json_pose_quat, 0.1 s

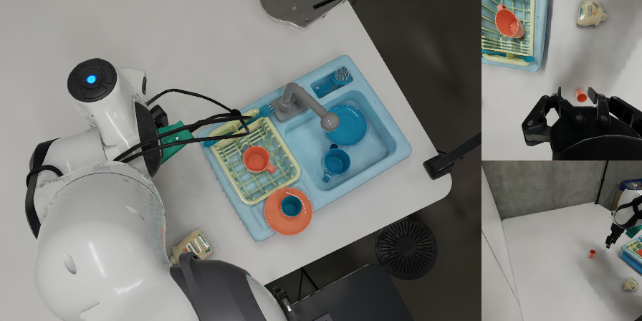R 608 9 149, 0 -1 -100, -23 97 -1, 67. Camera 284 -49 1097, 22 -11 -97, -45 -89 0
{"arm": {"position": [0.608, 0.009, 0.149], "rotation": [0.001, 0.115, -0.993, 0.005], "gripper": 0.067}}

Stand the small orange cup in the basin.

{"arm": {"position": [0.637, 0.034, 0.136], "rotation": [0.035, 0.139, -0.990, 0.012], "gripper": 0.066}}
